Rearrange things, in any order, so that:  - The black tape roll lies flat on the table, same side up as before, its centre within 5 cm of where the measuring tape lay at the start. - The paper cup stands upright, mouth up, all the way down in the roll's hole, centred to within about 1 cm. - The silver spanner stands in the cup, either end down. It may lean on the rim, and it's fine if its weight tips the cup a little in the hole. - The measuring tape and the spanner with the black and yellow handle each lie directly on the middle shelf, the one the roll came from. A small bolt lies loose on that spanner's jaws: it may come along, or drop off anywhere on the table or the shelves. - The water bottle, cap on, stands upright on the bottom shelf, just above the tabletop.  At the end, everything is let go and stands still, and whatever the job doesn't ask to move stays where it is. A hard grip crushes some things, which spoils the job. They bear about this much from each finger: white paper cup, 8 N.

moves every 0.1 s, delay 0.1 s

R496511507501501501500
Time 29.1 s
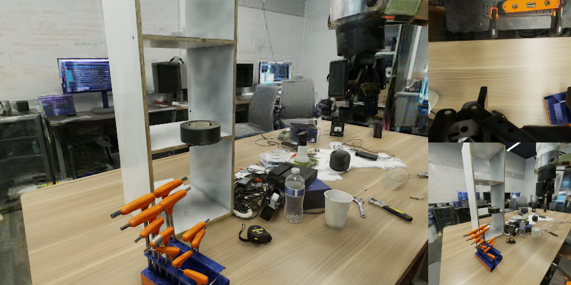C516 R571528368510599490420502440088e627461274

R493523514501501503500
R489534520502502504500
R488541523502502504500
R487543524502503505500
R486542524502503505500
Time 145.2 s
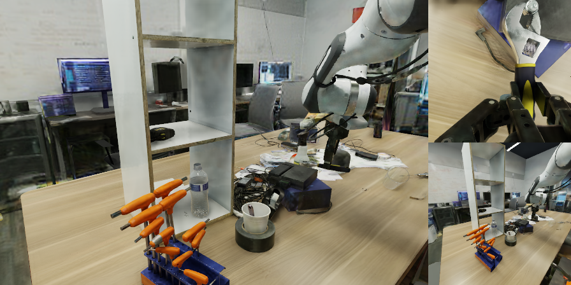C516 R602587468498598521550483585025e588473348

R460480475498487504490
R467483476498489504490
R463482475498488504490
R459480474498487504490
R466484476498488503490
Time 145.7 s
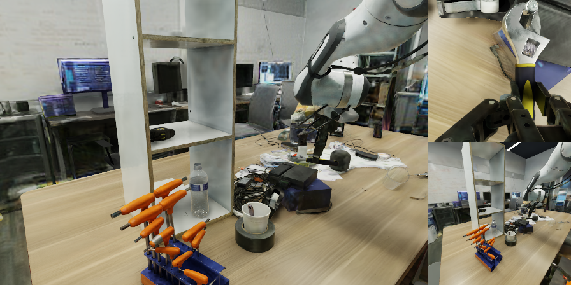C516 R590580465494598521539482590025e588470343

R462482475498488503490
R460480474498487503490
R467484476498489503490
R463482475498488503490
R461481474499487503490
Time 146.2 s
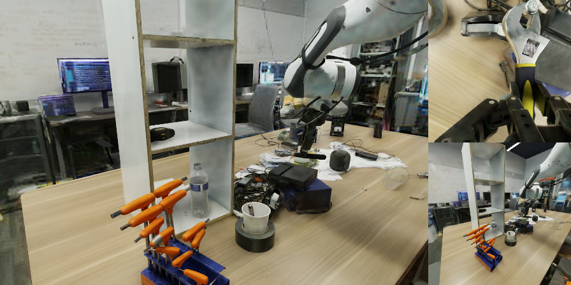C516 R579575463492597522530482594025e589467339

R468485476498489503490
R464483475498488503490
R462482474499488502490
R469485476499489502490
R465483475499489502490
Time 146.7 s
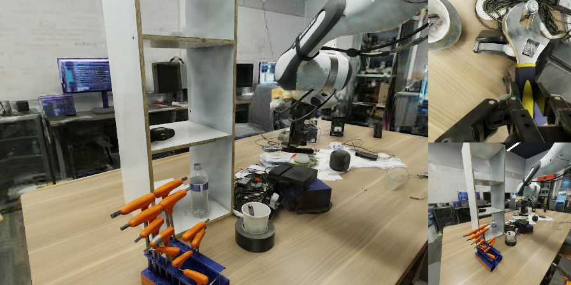C516 R565568460488597523518479596025e589465335

R463482475499488501490
R470485476498490501490
R466483476498489501490
R464481476499489501490
R470484479499490501490
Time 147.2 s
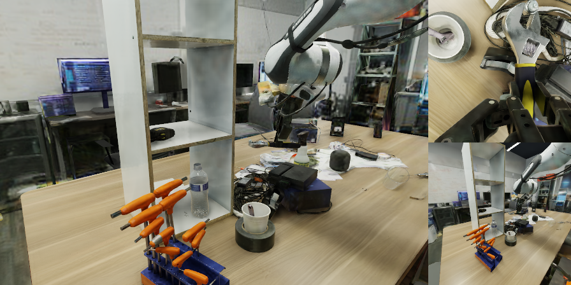C516 R554563456486596523507477597025e590463331

R466482479499489501490
R464480480499489501490
R471484482499490501490
R467482482499489500490
R464481481499488500490
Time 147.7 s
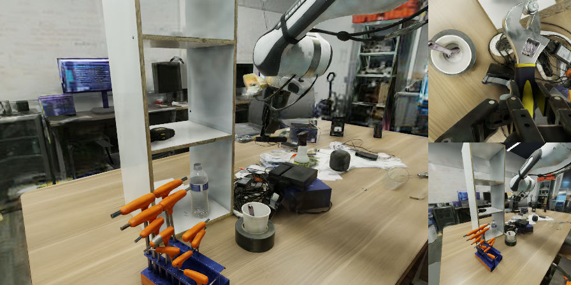C516 R543558453483596525499475597025e590462329

R470484483499490500490
R466483483499489500490
R464482483500488500490
R471486485499490500490
R467485485500489500490
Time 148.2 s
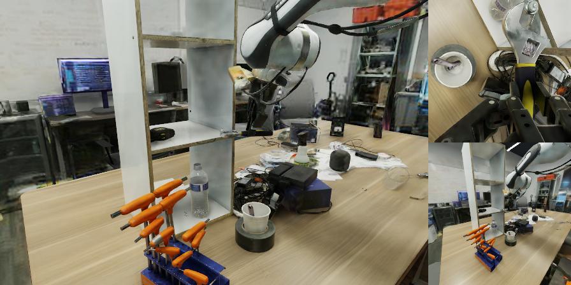C516 R531552451481595525489472595025e589462328

R464485486500488499490
R471488488499490499490
R466489490500489499490
R462490493500488498490
R456493498501487498490
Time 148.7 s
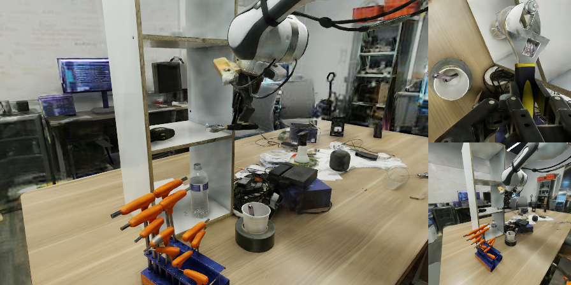C516 R519547448477594526479469593025e587462327

R452496501501487498490
R455503508501488498490
R459509512500489498490
R464515517500490498490
R468517518499491498490
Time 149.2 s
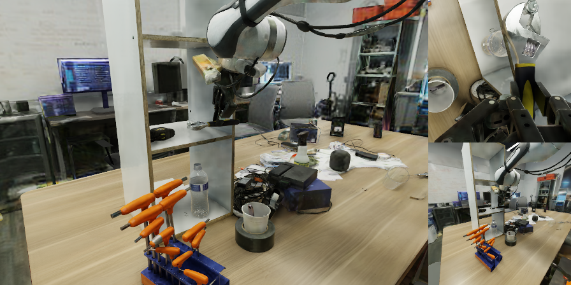C516 R505545451476593528467465588025e580466330

R473516516499492499490
R477515514499493500490
R481513511498494500490
R484510507498495500490
R487510503498495501490
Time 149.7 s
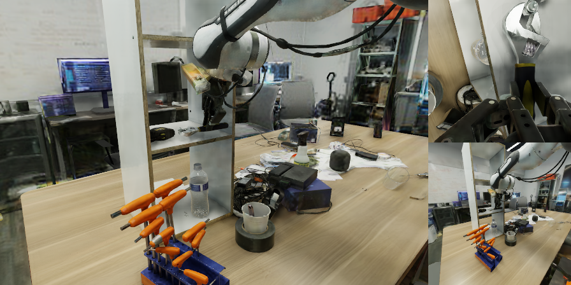C516 R498550457477593529461464585025e573472336

R489510500497496501490
R491509498497496501490
R493509497497497501490
R493510496497497502490
R493511496497497502490
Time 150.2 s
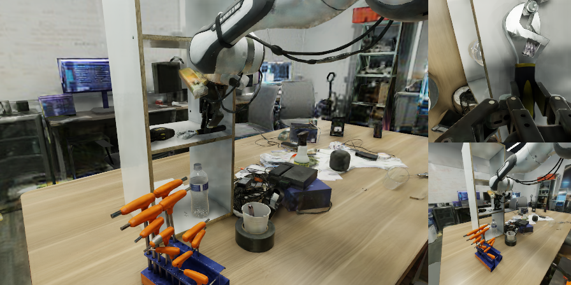C516 R496553458477593528460464584025e571474338

R493511496497497502490
R494508496498497502490
R494507496498497502490
R494507496498497502490
R494507496498497502490
R494507496498497501490
R494507496498497501490
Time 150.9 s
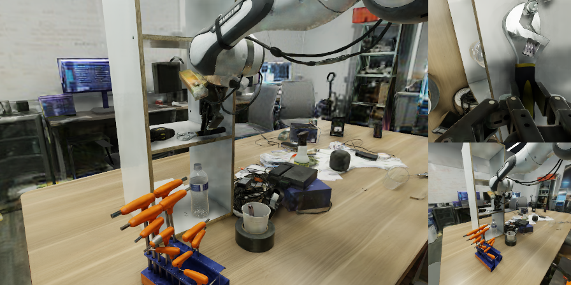C516 R496554458476593527460465585025e571475338

R495506497
R496506498
R498504498
R499503499
R500503498
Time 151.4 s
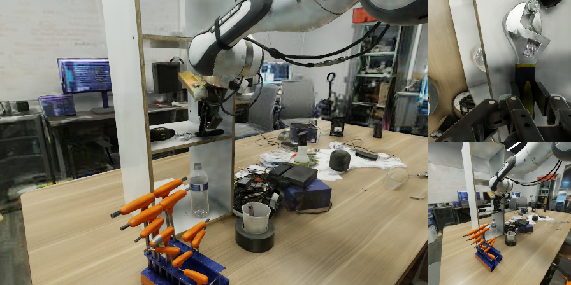C516 R495555458475593526458465584025e571475339

R500503498
R501503498
R501503498499501500517
R501503498499501500517
R501503498499501500517
R501501499500501500510
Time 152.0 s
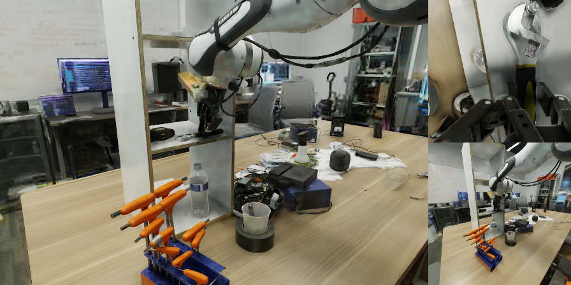C516 R494556458475593526458465584036e571475339

R502501498
R502501498
R502501498
R502501498
R502501498
R502501498
R502501498
R502501498
R507488493
R511475488
R517468481
R522463474
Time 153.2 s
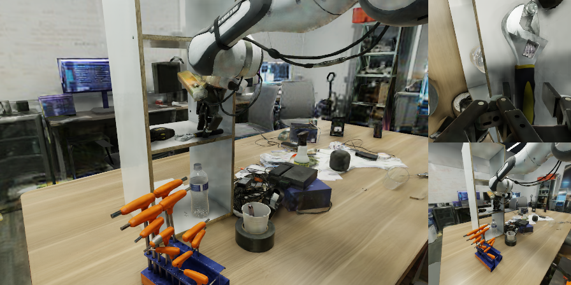C516 R494554457474593526458465584042e571475338

R529467465
R534475458
R537483453
R538488451
R530490462
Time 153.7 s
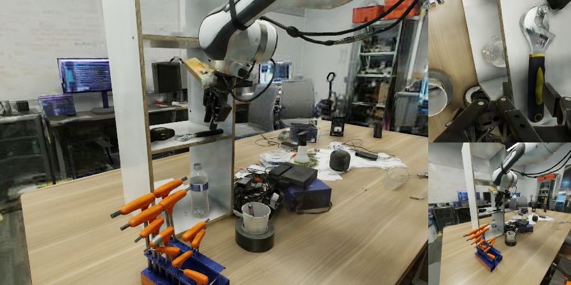C516 R501547448475594525458466584042e579467331

R528491466
R525492470
R524493473
R520493478
R518493480
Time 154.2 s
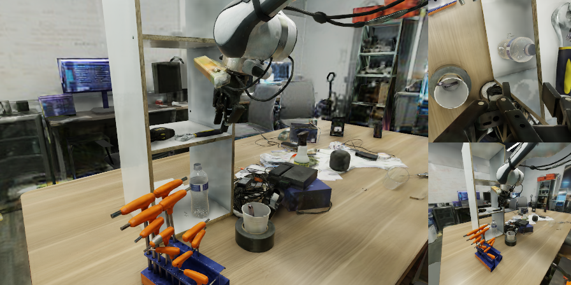C516 R509546438475594524458468585042e588461324

R516492483
R515492485
R514492486
R513492487
R512492488
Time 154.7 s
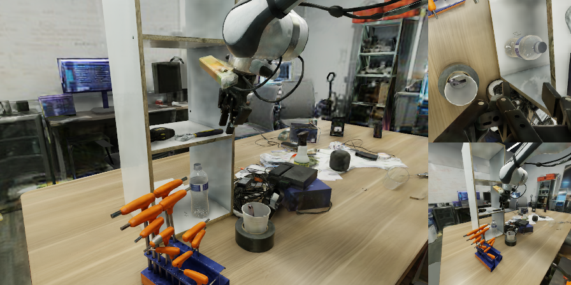C516 R512546433475594524458468585042e592459321

R512493488
R510493491
R508493493
R506492495
R505492497
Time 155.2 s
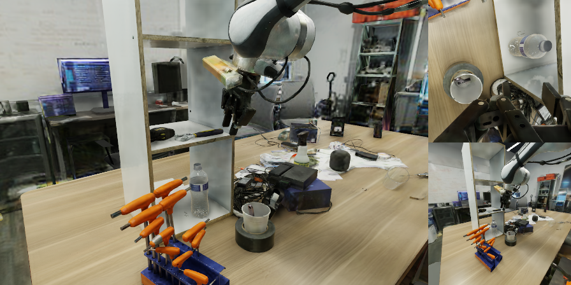C516 R514546431475594524458468585042e595458319

R505492497
R505492498
R505493497
R504495498
R503498499
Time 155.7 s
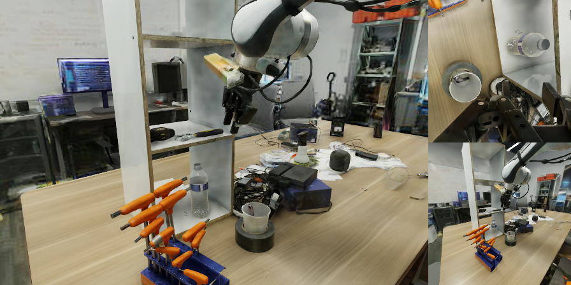C516 R515544430475593526458466584042e597457318

R501500500
hold
R499501501
R498501502
R499501502
R499501502
R499501502
R499501502
R499501502
R499501502
R499500502
R499500502
R499499502
R499499502
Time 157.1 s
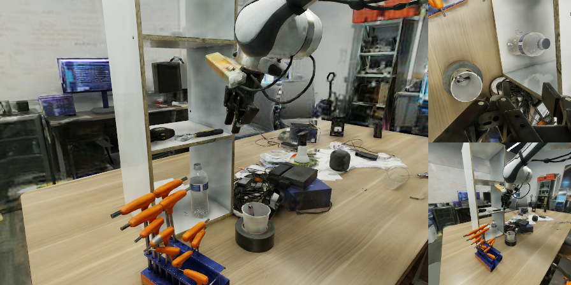C516 R516544430475593526459465584042e598457317

R499499502
R499499502
hold
hold
hold
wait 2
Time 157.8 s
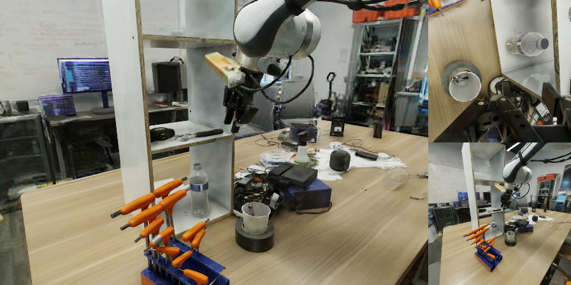C516 R515544430475593526459465584042e598457317

hold
hold
hold
hold
hold
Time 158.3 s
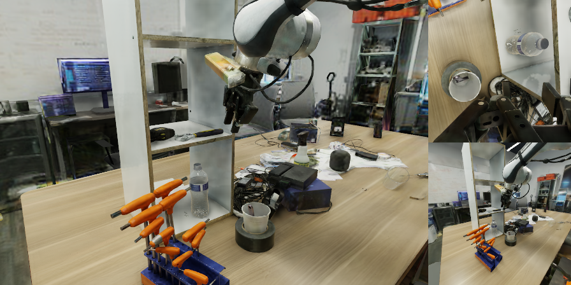C516 R515544430475593526459465584042e598457317

hold
hold
hold
hold
hold
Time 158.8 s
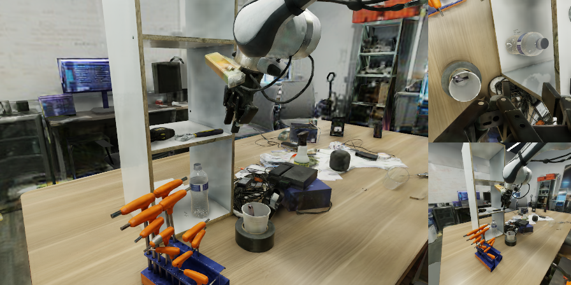C516 R515544430475593526459465584042e598457317

done
